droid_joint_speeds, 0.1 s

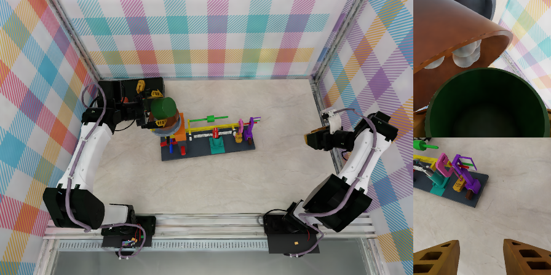R joints -41 77 74 -82 -50 -64, 256 -355 241, 54 54 -64, 51 -82 -25, 36. L joints -4 77 74 -40 47 -105, 340 161 294, 45 -76 -47, 81 13 57, 75. Camera -163 1 960, 50 1 -87, -1 -100 -1

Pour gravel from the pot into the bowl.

[0.00, 0.00, 0.00, 0.00, 0.00, 0.00, 0.62, 0.01, -0.02, -0.04, 0.02, 0.03, 0.01, 0.62]
